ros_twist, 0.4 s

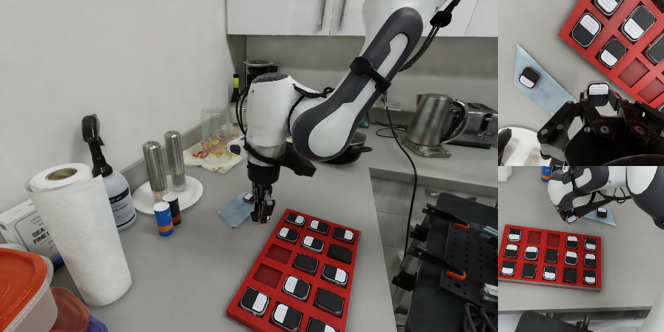R 538 248 76, 3 -1 -100, -79 62 -3, 41. Camera 248 645 483, 56 -67 -48, -76 -65 2

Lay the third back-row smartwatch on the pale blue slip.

twist: {linear: {x: 0.100, y: -0.027, z: 0.001}, angular: {x: 0.01, y: 0.01, z: 0.72}}
gripper: {position: 0.001}
